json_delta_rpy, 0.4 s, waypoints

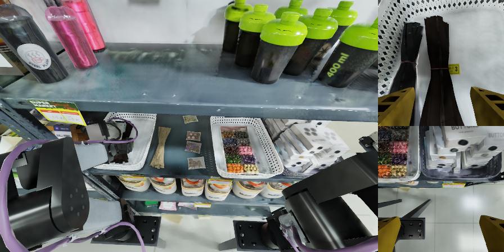R 110 -395 222, 46 0 -89, 2 -100 1, 93. L 315 349 52, 71 16 -69, 7 -98 -16, 64. Camera -57 27 584, 67 2 -74, 4 -100 0

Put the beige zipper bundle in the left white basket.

{"right": {"position": {"x": 0.0, "y": 0.1, "z": 0.1}}, "left": {"position": {"x": 24.5, "y": -70.2, "z": 58.0}, "rotation": {"roll": -5.8, "pitch": -8.6, "yaw": 11.0}, "grip": 0.63}}
